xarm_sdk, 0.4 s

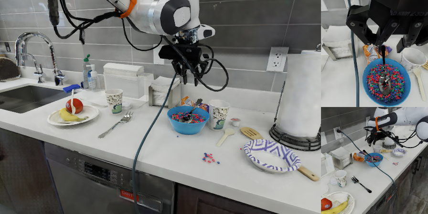R 757 -29 198, 34 5 -94, 12 -99 -1, 44. Camera 149 -381 385, 70 59 -39, 64 -77 0
arm.set_servo_cartesian([756.7, -29.3, 198.2, -179.7, -19.9, 7.0])
arm.set_gripper_position(424)

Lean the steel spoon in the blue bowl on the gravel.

arm.set_servo_cartesian([749.4, -30.9, 191.1, -180.2, -19.3, 7.0])
arm.set_gripper_position(426)
